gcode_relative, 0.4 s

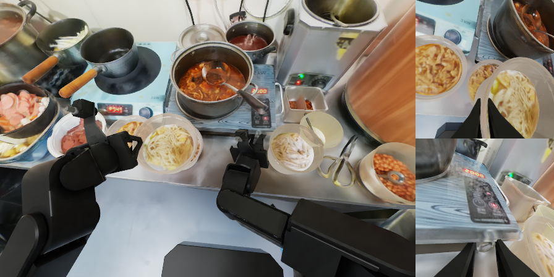R 557 -64 55, 91 -35 -23, -23 -88 42, 24. L 455 238 189, 68 -17 -72, 15 -92 36, 8. Camera 303 49 552, 43 7 -90, 9 -100 -4

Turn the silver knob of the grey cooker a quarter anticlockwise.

T1 G91 G1 X1.0 Y1.3 Z0.3 A-13.6 B7.8 C1.8 S12.3
T2 G91 G1 X0.0 Y0.0 Z0.0 A0.0 B0.0 C0.0 S0.0
